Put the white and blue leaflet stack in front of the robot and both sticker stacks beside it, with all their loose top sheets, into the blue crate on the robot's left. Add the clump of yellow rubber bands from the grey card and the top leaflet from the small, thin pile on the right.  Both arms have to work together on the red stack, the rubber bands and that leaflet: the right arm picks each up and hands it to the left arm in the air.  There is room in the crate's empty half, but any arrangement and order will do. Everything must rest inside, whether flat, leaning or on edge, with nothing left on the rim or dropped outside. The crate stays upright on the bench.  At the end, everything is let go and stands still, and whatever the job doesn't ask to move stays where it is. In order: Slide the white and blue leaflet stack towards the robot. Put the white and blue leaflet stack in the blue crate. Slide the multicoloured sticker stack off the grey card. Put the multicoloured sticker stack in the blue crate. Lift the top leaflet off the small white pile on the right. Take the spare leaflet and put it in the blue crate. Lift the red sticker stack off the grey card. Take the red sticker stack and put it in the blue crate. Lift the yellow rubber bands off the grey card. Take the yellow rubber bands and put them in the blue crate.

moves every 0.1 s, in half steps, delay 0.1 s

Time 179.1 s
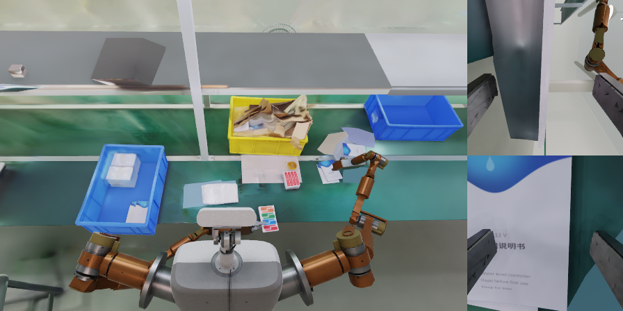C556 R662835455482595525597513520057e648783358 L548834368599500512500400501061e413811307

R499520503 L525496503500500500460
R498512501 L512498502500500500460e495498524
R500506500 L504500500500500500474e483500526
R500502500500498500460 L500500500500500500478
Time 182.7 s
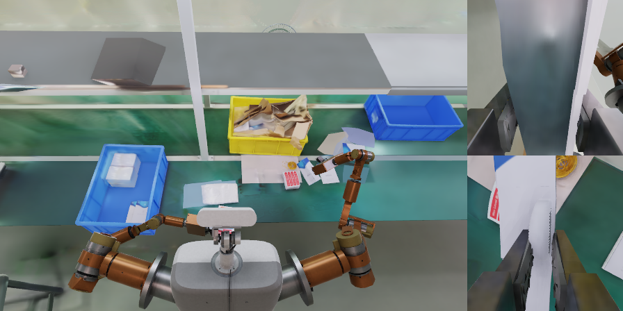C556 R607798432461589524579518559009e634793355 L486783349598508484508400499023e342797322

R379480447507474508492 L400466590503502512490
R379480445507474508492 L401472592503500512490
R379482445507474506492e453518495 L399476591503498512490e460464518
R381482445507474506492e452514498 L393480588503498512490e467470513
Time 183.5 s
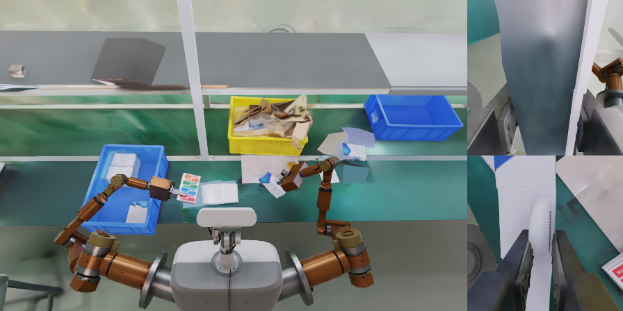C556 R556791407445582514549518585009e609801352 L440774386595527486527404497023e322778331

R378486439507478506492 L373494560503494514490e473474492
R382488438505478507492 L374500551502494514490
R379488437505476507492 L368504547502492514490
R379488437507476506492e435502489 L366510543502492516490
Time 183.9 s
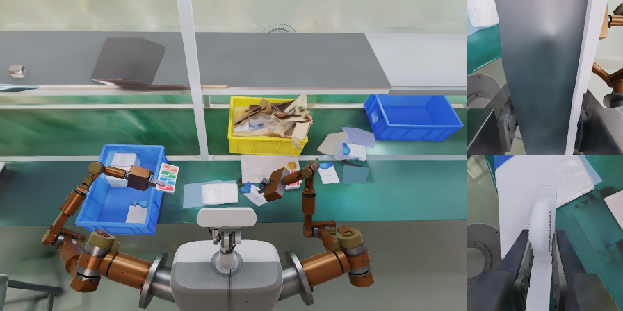C556 R533789395440580508535517592009e596802350 L416774396593536490536407497023e315771330

R380486438507478506492e436500487 L371524539501492519490e480478487
R379486437507478506492 L370534535502492521490e487488488
R383486446505480507492 L395558534500492522490
R380480454505482507492 L411574536500490522490
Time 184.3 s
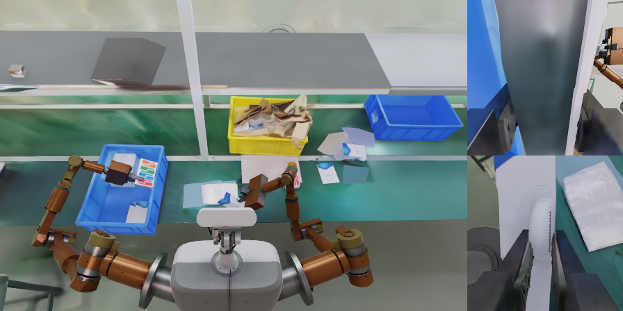C556 R505786381435576501517513598009e580802348 L386781405586551497551414498023e310766328

R389476471503488503492 L448602532501492523490
R396472488503492501492 L479622528499494524490
R424476498 L503624514500498522490e537548507
R452484500 L515616505500500517490e542556502
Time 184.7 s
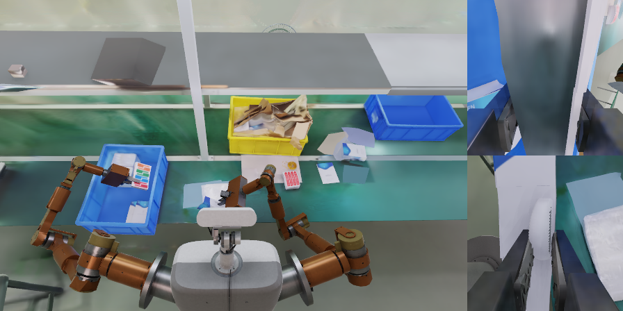C556 R483781377434575498509511599009e567798349 L379806411575566501566425501023e312768328

R479492502 L520594496501502513490
R494496500 L518574491499502509490
L511548491500502504490
L506530493500502504490
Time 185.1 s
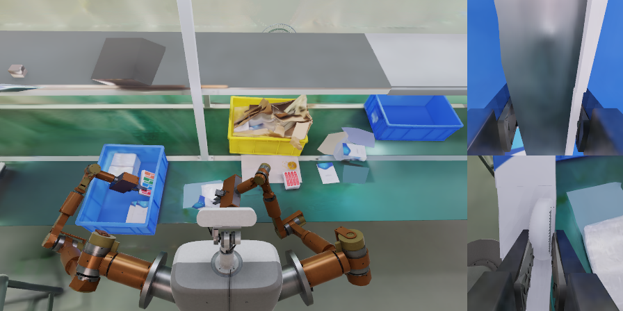C556 R481780378434575498510511599009e564796350 L383821409571570499570429500023e317774327

L503512497
hold
hold
hold
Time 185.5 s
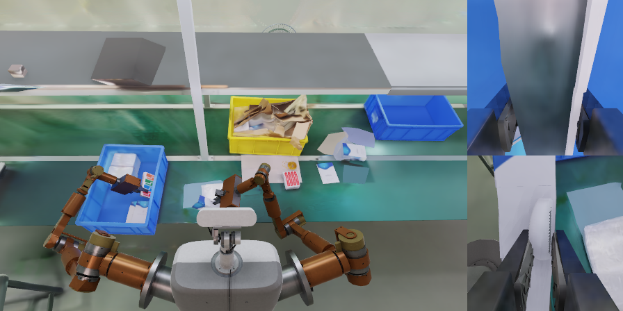C556 R481780378434575498510511599009e564796350 L383824409570571499571430500023e317775327

L500502500500500500540
L500504500499500498540
L500506500497500499540
L500506500500500500517
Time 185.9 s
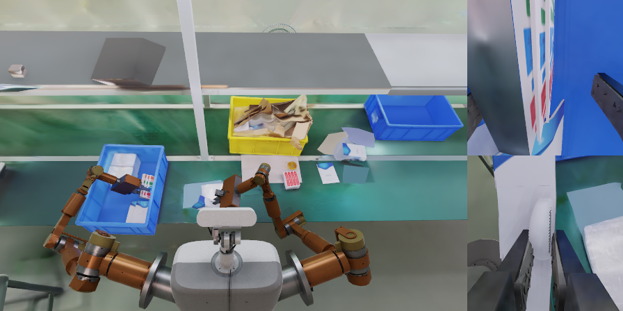C556 R481780378434575498510511599009e564796350 L383824409570571499571430500071e317775327

L488502498501500504505
L478500494500500506500
L458498487500500515500
L441498481500500522500
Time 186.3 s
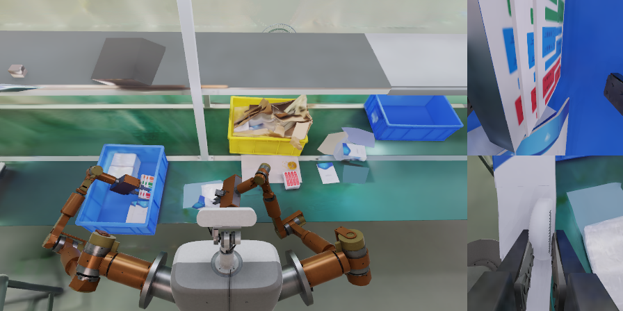C556 R481780378434575498510511599009e564796350 L379824408567574499574433499076e315773326

L446476483499500520500
L458456487500500515500
L479418506509510501500e489482511
L497390525515520490500e505492533
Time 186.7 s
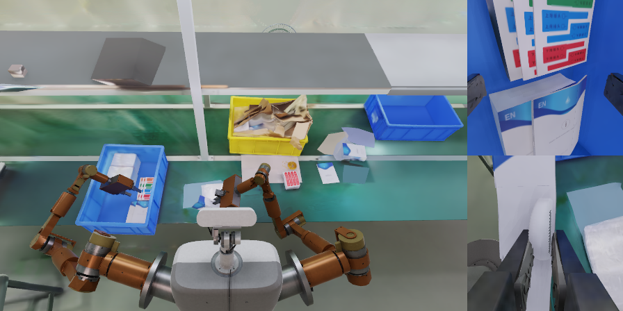C556 R481780378434575498510511599009e564796350 L369815405559581498581441496076e311767327

L516378539521528483500
L528378543525532481500
L549398521527534482500
L568416498531536481500e531522535
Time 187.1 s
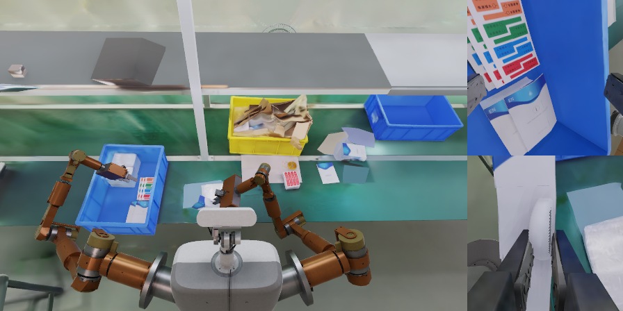C556 R481780378434575498510511599009e564796350 L376790412569572498568435467076e313766335

L589438470533538480500e537544511
L608456448537538481500
L614472435539538480500
L614482430539536480500
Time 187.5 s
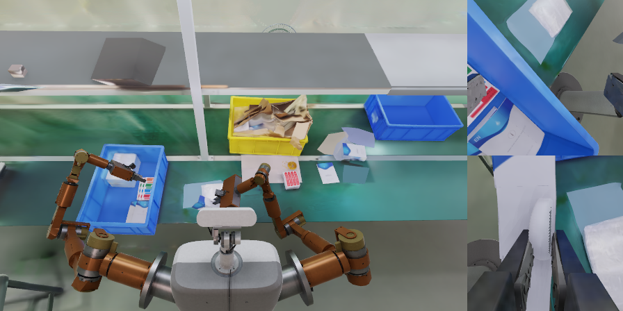C556 R481780378434575498510511599009e564796350 L394780404576564495547439436076e320773337

L615490428538534482484e562574483
L615494428538534482484e574578485
L619496431539532480494
L620496434539528480500
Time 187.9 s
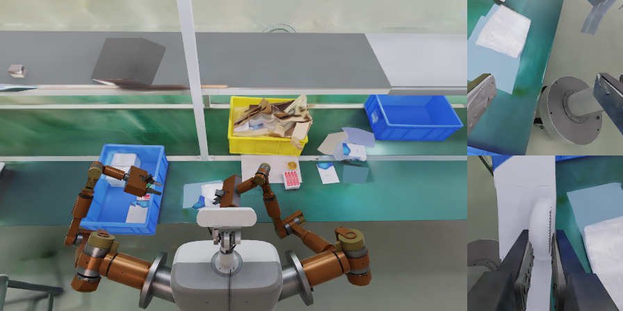C556 R481780378434575498510511599009e564796350 L422777388584553492516461409061e334789333

L623502442536524481500
L622506451532520483500e597562484
L622514459526518485500e604558484
L618522467523516487500
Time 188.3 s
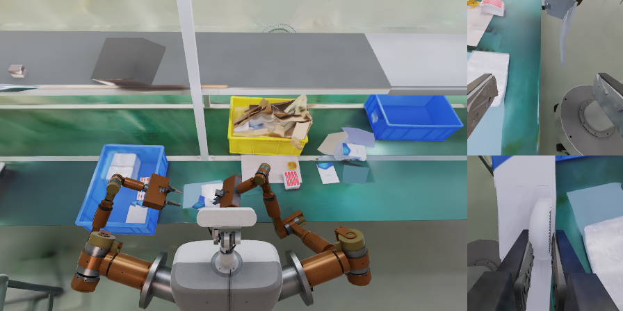C556 R481780378434575498510511599009e564796350 L448778377589544490497484401060e351800329

L595526479512508493500
L576524485
L548518491
L526512496e530512488
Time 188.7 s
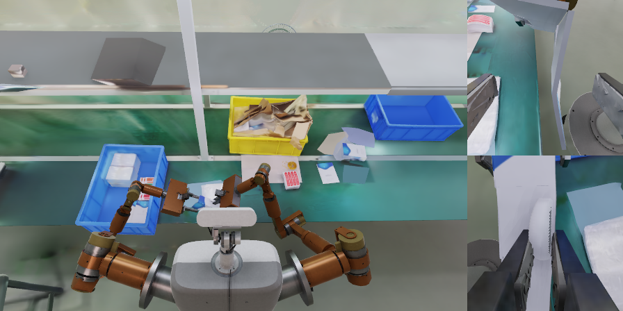C556 R481780378434575498510511599009e564796350 L464783373590542489492490401060e363806327

L512506497499500498460e520508490
L504500500499500498460
L501500502500500500460
L500500500500500500475
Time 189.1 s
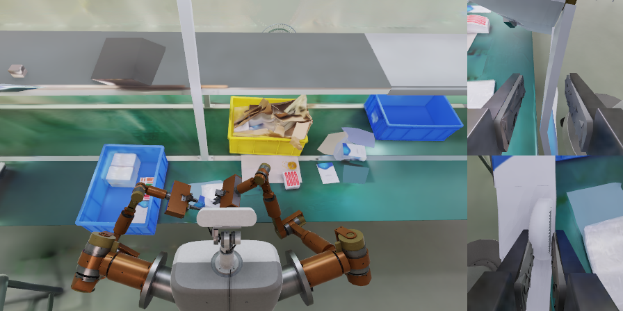C556 R481780378434575498510511599009e564796350 L466784372590542488492489401017e366807326

L500502500500500500492
L500502500500500500492
L500500500500500500492
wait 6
R500500500500500500532
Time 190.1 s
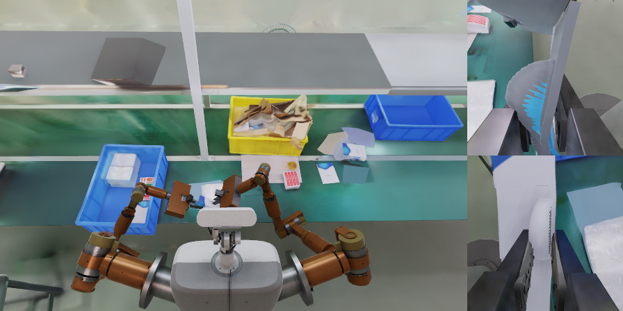C556 R481780378434575498510511599009e564796350 L466784373590542488492489401009e366807326

R500500500500500500532
R500500500500500500517
hold
hold
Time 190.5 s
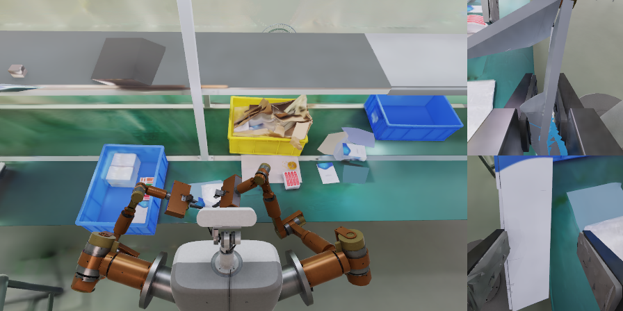C556 R481780378434575498510511599040e564796350 L466784373590542488492489401009e366807326

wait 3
R514496498 L483498500
R525490498 L468496500
R552482501498502501500 L430490502485490500492
R576476506498504501500 L398484504470482501492
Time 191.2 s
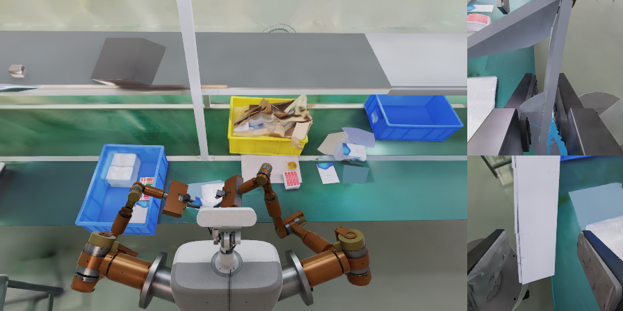C556 R486777377434575498510511599040e566796350 L458783373591541489495485401009e361805325

R587490519498512501500 L382480511461478505492
R596504528496520500500 L370472516453476506492e431474489
R601524541495528498500 L368464521447472508492e428468497
R601536552493532499500 L372462524445468509492
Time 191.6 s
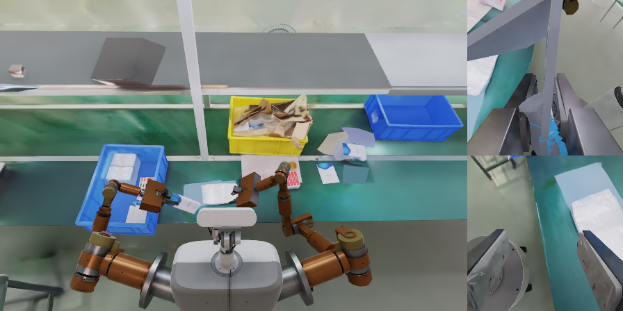C556 R503777381434575503521514597040e574798351 L435778375591541491511456411009e347801321

R603546558491536499500 L372462524444466510492
R603550562491538499500 L369460523440466511492
R603552562490540497540 L368464521442466512492
R605550561490540497540 L367466519444466512492e425438491
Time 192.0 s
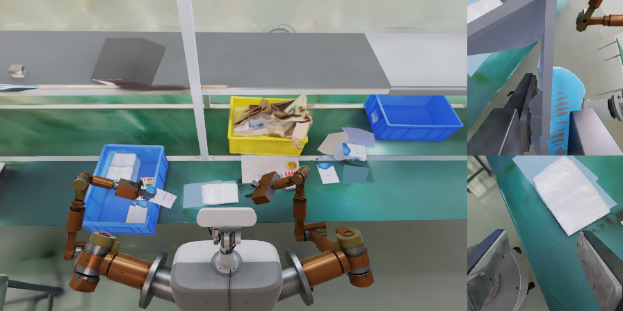C556 R525786394437576516545520587050e589804346 L408770380589545495535425444009e329789321

R605550561493538499524 L369478516449466512492e438444486
R605550561493538499500 L370488516454468514492
R604552559490538497500 L397518511460472514492
R601550558490538497500 L425542513468476511492
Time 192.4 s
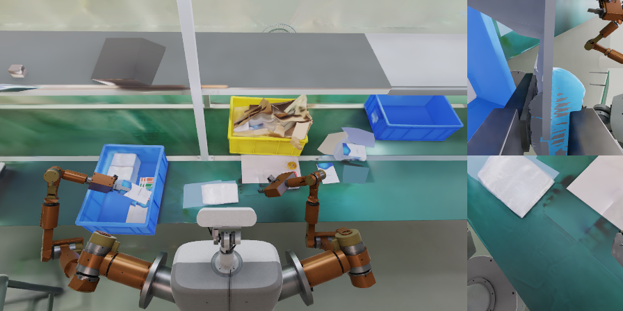C556 R549798409445578530571524566084e603808338 L378767385585553500553416489009e315778317

R604550559491540499500e552504479 L459582510482488514492e508514484
R603550558491538499500e549502482 L482610509495498515492e532542489
R606550561490538497500 L503626503498500512492
R602548560490538497500 L513630499500500511492
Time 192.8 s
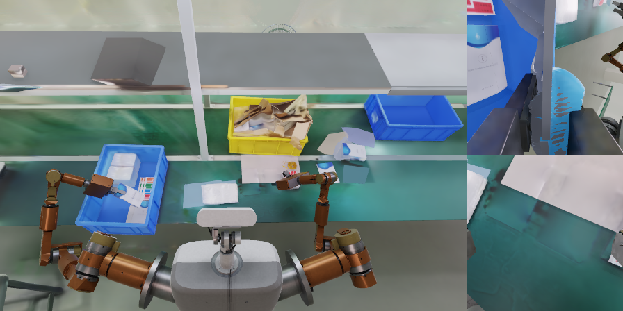C556 R571809422456581539587528541084e611808335 L372788387579561500561421499009e317781312

R599548557493536499500 L508618484499500509492
R595546554493534499500 L498604468499500507492e539542452
R567532538493524499500 L492578464e531534455
R542518524496516500500 L490560465
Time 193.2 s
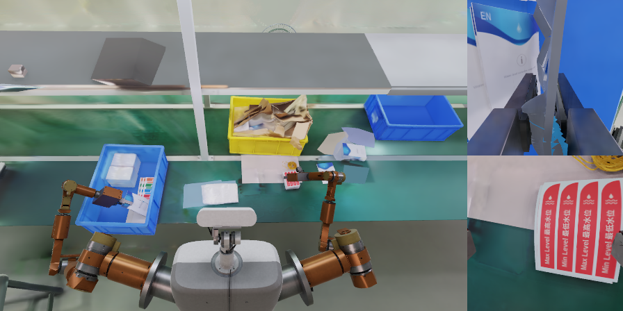C556 R588817432466584543594528519084e615808334 L373809383576565499565424499009e323788305

R517508510498508501500 L492538475
R505502502 L493522483499500503492
L497510493
hold
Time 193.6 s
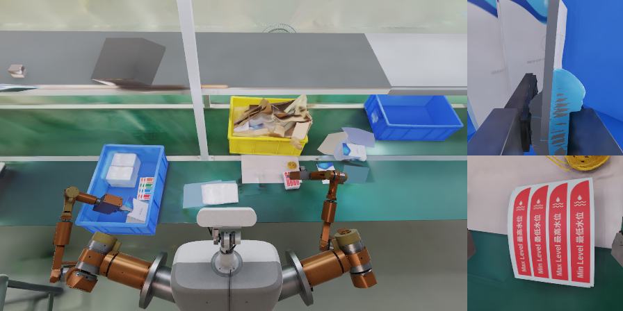C556 R592819434468584543595529514084e616807335 L372816378575566498566425500009e325790299

hold
hold
R503506507500500504500 L500500500500500500540
R506512515500498511500 L500500500502500499540
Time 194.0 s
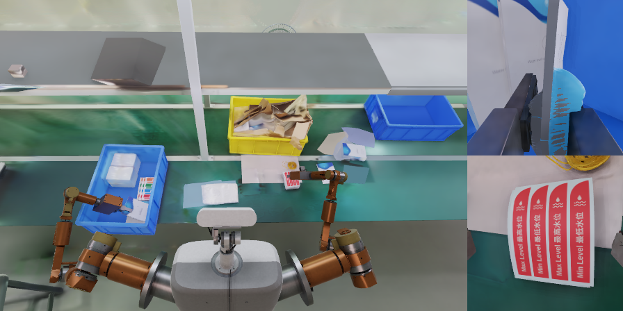C556 R592820435467584543594530513084e616807335 L372816378575566498566425500024e325790299

R506530510499498509500 L496496500501500504526
R504548505498500505500 L489492500499500509500
R489540500 L477478501500500517500
R477522496 L470466499502500525500
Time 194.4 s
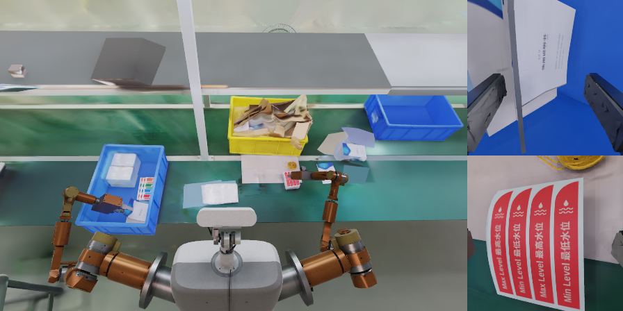C556 R593827437464583543593534513084e616808333 L369814378571571499571429499049e322787300

R477514496503500490500 L478436500500500517500
R477514496504500479500 L487406501501500508500
R486518497505500465500 L524404501501502493500
R493520499505500455500 L556412501501502480500e513510538
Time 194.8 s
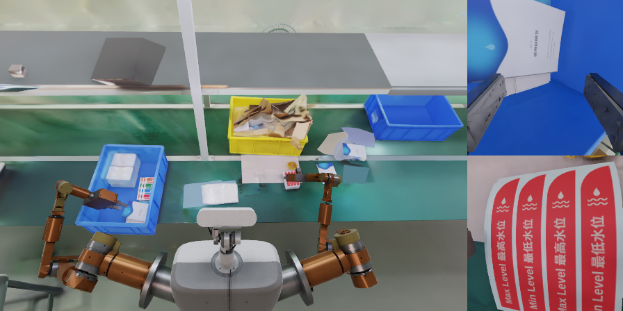C556 R589829436473585545596523514084e613809331 L367800378565576499576435499049e317782303

R497524499504500466500 L586426500501502476500e535532540
R498526501504498477500 L608434500502502473500
R502524499502500488500 L620444499500504472500
R502518499 L622450498500504474500
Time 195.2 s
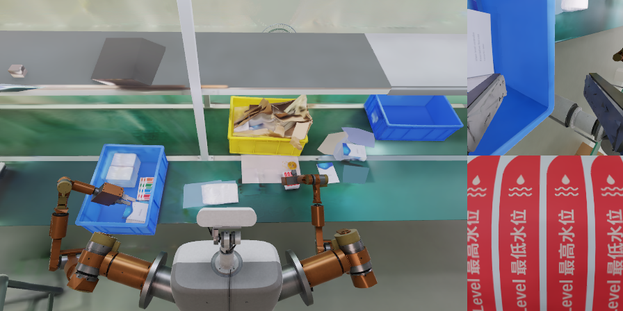C556 R588835436493588548599500515084e611810330 L389783378579561498561421499049e325788312

R500510500500500500460 L625458499500504474527
R500504500500500500460 L627464498498504475527e580550537
R500502500500500500460 L630474497499504477508e593556532
R500500500500500500460 L633482498501504476500
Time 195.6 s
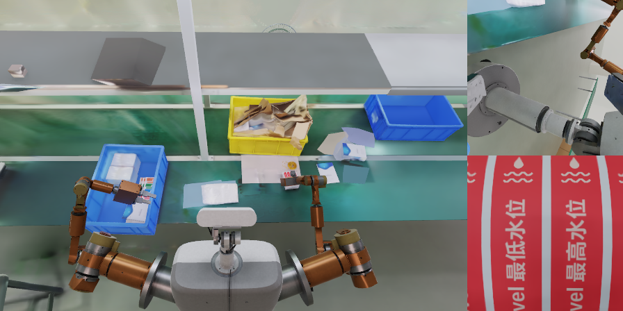C556 R588836437493588548599500514078e611810329 L413776377588548495548412498077e337796318

R499486498500500500460 L628496498500504478500
R499472496 L623506496499502481500
R489446489501494502490 L601512494499502487500
R478426483501490502490 L579516494500502494500e569526496
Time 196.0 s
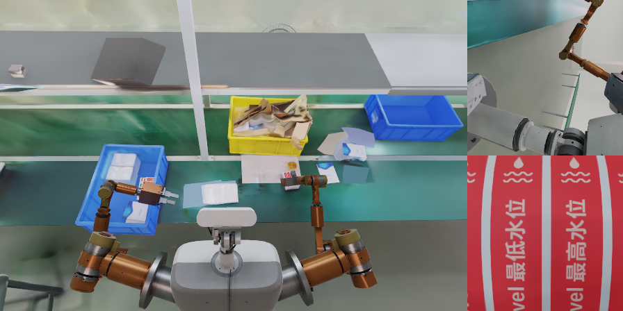C556 R587831434492588546599501516078e611810331 L442776376594534493534406498077e356806320

R456426472503484503490 L552512496e550516497
R439428466506478504490 L533506497
R416444456507470506490 L514502498
R398452451507464508490
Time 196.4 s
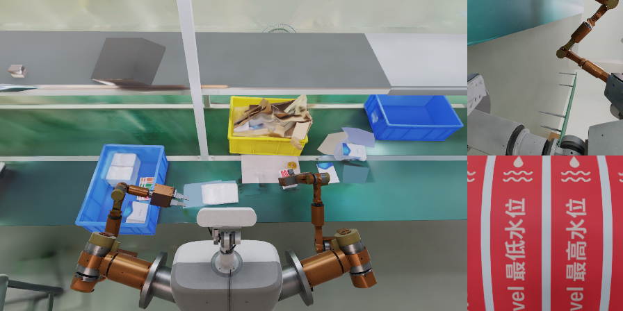C556 R575816428482586548595502531078e609809333 L449778376594533493533406498077e364809319

R386460442508460510490
R381464440510458509490
R383468439507458508490
R385468439507460508490
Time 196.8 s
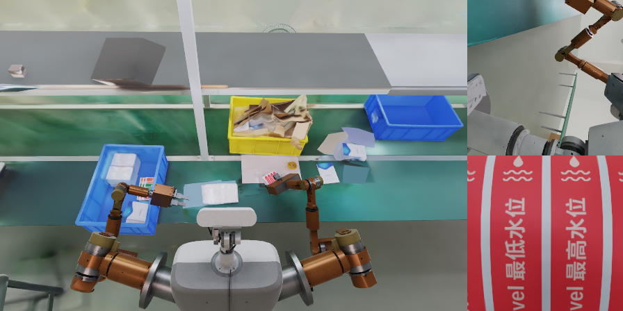C556 R551808415463582544581505559078e604810332 L449778376594533493533406497077e365809319

R381466436507460508490
R381468434507460508490
R382468433508462510490
R384470431508464510490
